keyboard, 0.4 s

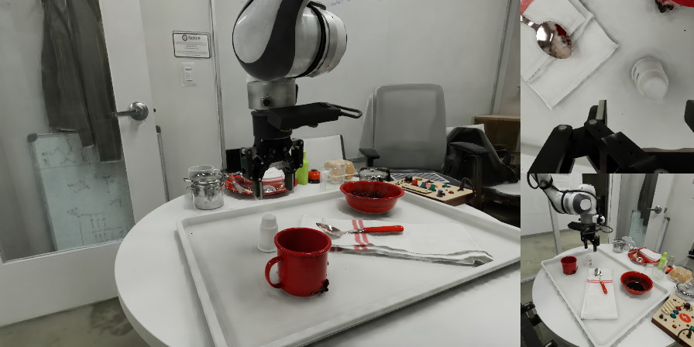R 22 187 558, 2 100 4, -83 4 -56, 70. Camera 311, -1 26 97, 100 3 0

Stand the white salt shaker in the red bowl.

> a4 f1 s3 j1
